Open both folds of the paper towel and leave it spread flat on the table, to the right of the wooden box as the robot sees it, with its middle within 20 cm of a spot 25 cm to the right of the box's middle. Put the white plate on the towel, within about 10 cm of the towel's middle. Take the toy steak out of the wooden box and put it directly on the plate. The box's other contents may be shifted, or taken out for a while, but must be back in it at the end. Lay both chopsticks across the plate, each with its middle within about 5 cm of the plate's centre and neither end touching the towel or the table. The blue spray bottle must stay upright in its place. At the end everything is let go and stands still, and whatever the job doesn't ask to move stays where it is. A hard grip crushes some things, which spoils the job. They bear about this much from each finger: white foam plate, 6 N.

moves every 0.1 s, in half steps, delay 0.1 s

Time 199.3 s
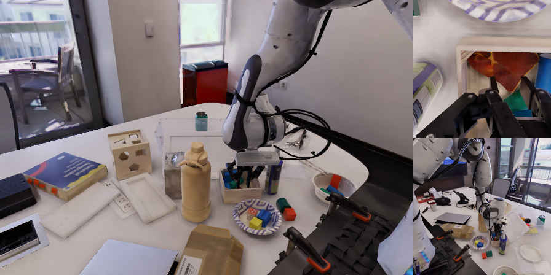C528 R534651440499600500401499489032e560490389

R476518493
R488518497
R494516498
R498512500
R498508500
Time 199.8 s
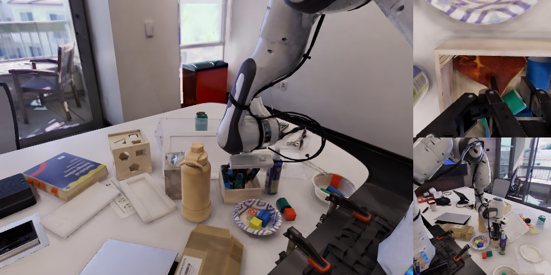C528 R531653440499600500401499489032e557492389

R496504498
R496504496
R496502496
R498502496
R498502496
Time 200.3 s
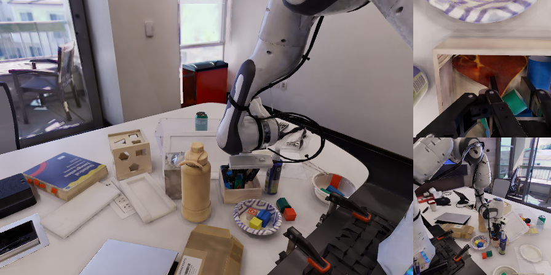C528 R530654440500600500401500490032e557492389

hold
hold
hold
hold
hold
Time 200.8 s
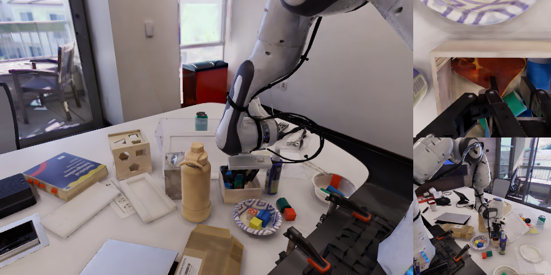C528 R530654440501600500400501491032e556493388

R500500502
R498500504
R499500510
R499500514
R499500518
R501500518
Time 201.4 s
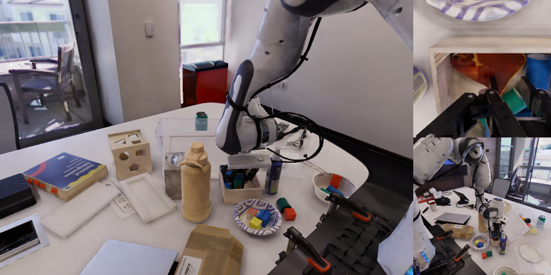C528 R530654441500600500400500491032e556493388

R503502518
R505502518
R507504520
R509504522
R511504521
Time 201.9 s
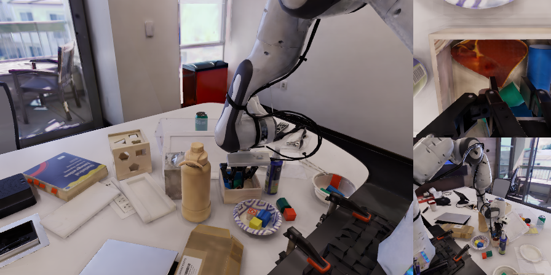C528 R530654444501600500400501492032e556494389

R513504521
R513504517
R511502513
R509502510
R506502506498494502500
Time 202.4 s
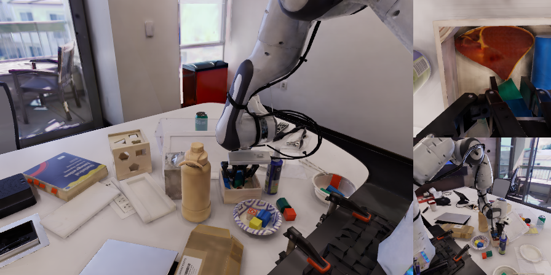C528 R531654446501600500400501493032e557495390

R506502506498494502500
R504502504498494502500
R504502504
hold
hold
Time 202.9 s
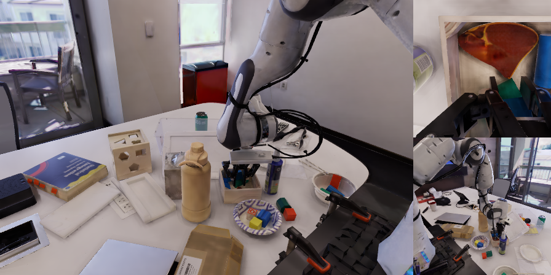C528 R532654447500600499400500491032e558495391

hold
hold
hold
hold
hold
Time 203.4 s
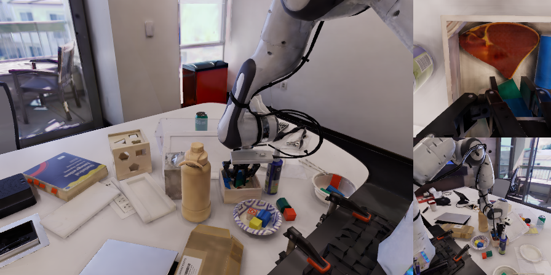C528 R532654447500600499400500490032e558495391

R498500496
R500500492
R501500482
R503500474
R510498469
R518496469
R527494476
R531492482
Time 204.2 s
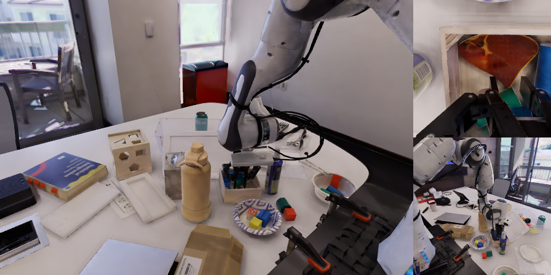C528 R533656444500600498401500490032e558495391

R529490486
R527488486
R525490487
R519490487
R516490491
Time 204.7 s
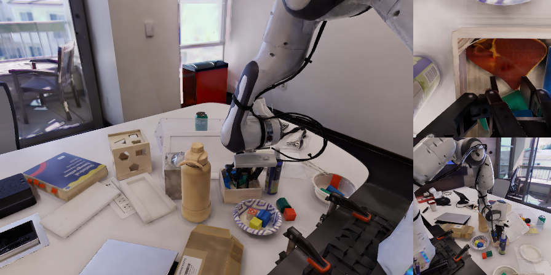C528 R535656444500600499400500490032e559495392

R514490495
R510490501
R508490506
R505490512
R503492516
R501492518
R501494518
R503496516
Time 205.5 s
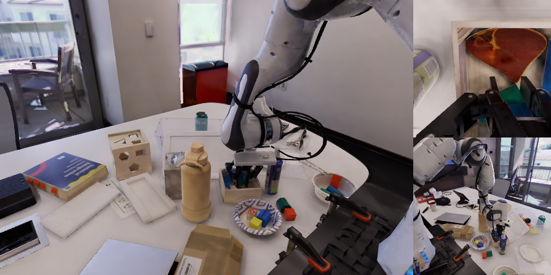C528 R534655447499600499400499491032e560495392

R503498514
R505500512
R505500510
R504500508
R506500506
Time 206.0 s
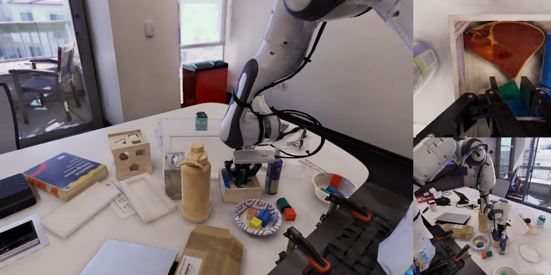C528 R534655449499600499400499491032e560495392

R506500504
R506500504
R506500502
hold
hold
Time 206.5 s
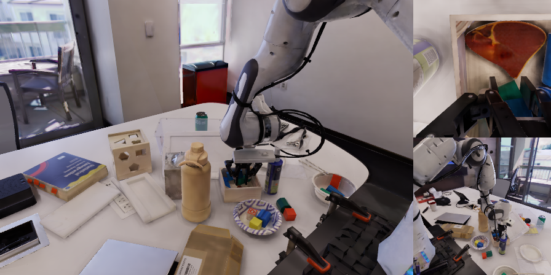C528 R535655449500600499400499491032e560495393

hold
hold
R500500494
R501500490
R505498480500498500500
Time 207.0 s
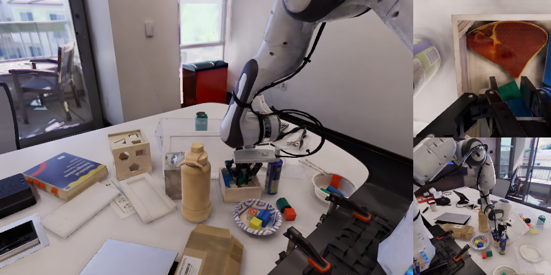C528 R535655449500600499400500490032e560495392

R506496470
R508494467
R506492468
R505488474
R505488476
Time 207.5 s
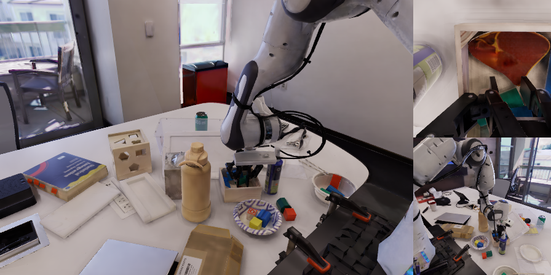C528 R536656447501600499401501489032e559495392

R507488478502500502468
R505488480502500502468
R507488480502500502471
R505488482500500502480
R501488488500500502490
